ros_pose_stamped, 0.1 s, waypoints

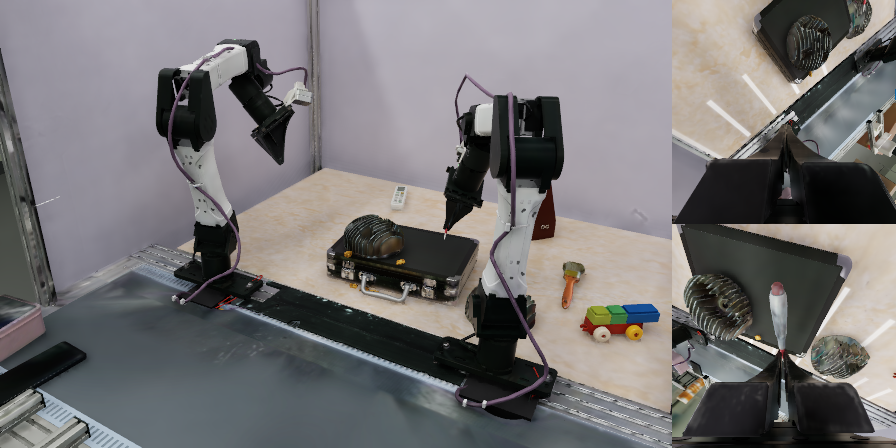R 254 -123 153, 20 35 -91, 29 -91 -29, 4. L 195 257 252, 22 -59 -78, -54 -74 40, 0. Camera -836 -459 670, 79 44 -42, 49 -87 0
right_pose: {position: {x: 0.2538, y: -0.1229, z: 0.1526}, orientation: {x: -0.970, y: -0.126, z: -0.124, w: 0.165}}
right_gripper: {position: 0.0044}
left_pose: {position: {x: 0.1949, y: 0.2570, z: 0.2525}, orientation: {x: 0.912, y: -0.239, z: 0.192, w: 0.272}}
left_gripper: {position: 0.0000}

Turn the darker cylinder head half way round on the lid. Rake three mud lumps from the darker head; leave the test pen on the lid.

right_pose: {position: {x: 0.2520, y: -0.1269, z: 0.1296}, orientation: {x: -0.990, y: -0.074, z: -0.069, w: 0.095}}
right_gripper: {position: 0.0000}
left_pose: {position: {x: 0.1960, y: 0.2500, z: 0.2570}, orientation: {x: 0.905, y: -0.235, z: 0.200, w: 0.294}}
